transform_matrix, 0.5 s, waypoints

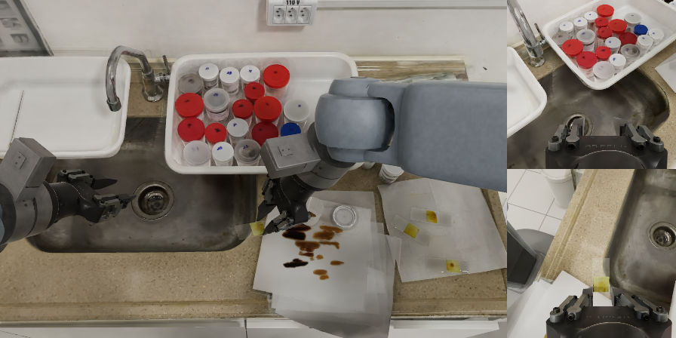R 369 -14 99, -13 35 -93, 94 34 -1, 24. L 420 218 140, 46 -35 -82, -62 -79 -1, 42. Camera 121 6 836, 43 -1 -90, -1 -100 0
right matrix: -0.311 0.941 -0.133 0.369 0.873 0.338 0.350 -0.014 0.374 -0.007 -0.927 0.099; gripper: 0.024
left matrix: 0.636 -0.619 0.461 0.420 -0.511 -0.785 -0.349 0.218 0.578 -0.014 -0.816 0.140; gripper: 0.042

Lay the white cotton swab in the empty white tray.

right matrix: -0.311 0.941 -0.132 0.369 0.873 0.338 0.351 -0.013 0.375 -0.006 -0.927 0.099; gripper: 0.014
left matrix: 0.302 -0.939 0.166 0.353 -0.830 -0.345 -0.439 0.037 0.469 -0.005 -0.883 0.133
